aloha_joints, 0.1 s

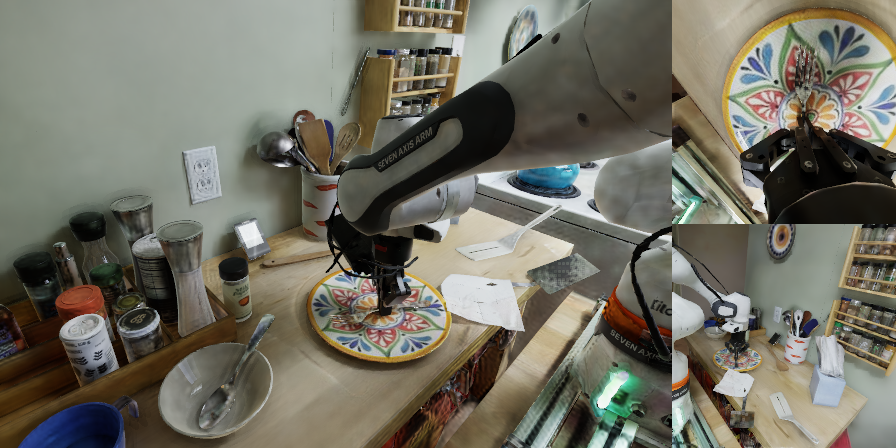R joints -57 -49 95 -152 72 128 94, 339 175 23, -3 1 -100, 89 -45 -3, 7. Camera 24 616 467, 64 -62 -46, -69 -73 3
[-0.994, -0.847, 1.651, -2.656, 1.257, 2.230, 1.640, 0.08]

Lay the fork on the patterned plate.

[-1.009, -0.845, 1.655, -2.655, 1.276, 2.256, 1.608, 0.00]
